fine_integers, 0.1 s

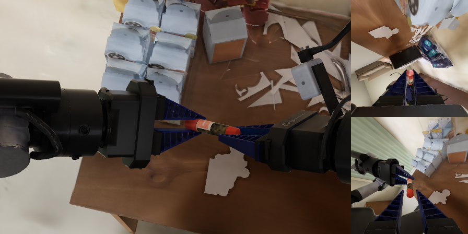R 349 -32 225, 13 85 -51, 57 -48 -67, 36. L 362 19 189, 31 -82 -48, 89 8 44, 18. Camera 147 5 949, 28 6 -96, 20 -98 0
34877,-3167,22456,-20682,-5652,-4972,3581,36182,1852,18852,15988,13570,-4172,1768

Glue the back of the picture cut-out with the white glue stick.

34815,-4458,23168,-20731,-5612,-5011,3636,36394,2309,18564,15940,13716,-4156,0
